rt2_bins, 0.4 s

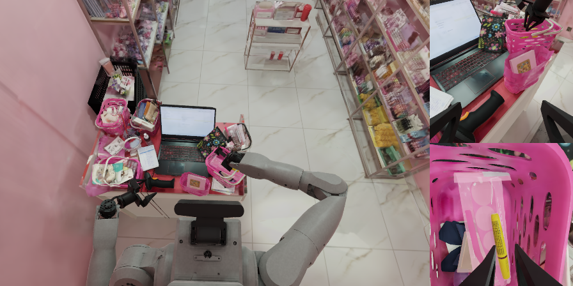R 553 -95 120, 33 13 -93, 78 -59 20, 22. L 347 307 240, 61 -67 -43, -74 -68 0, 89. Camera 30 -6 1318, 48 -1 -88, 3 -100 2

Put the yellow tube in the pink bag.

0 129 127 121 121 131 126 192 128 128 128 128 128 128 2
